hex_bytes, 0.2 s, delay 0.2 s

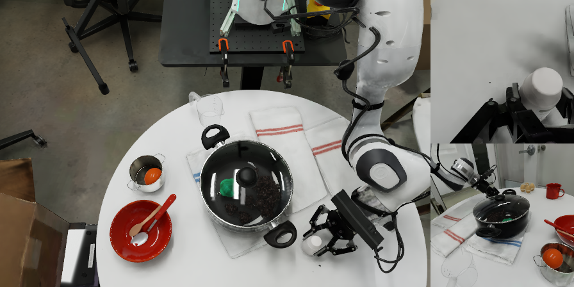R 253 914 164, -65 64 -40, -53 0 85, 39. Camera 947, 0 89 45, 100 0 0

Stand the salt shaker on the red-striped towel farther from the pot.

6D58DB5FF7F27F77FAFE5
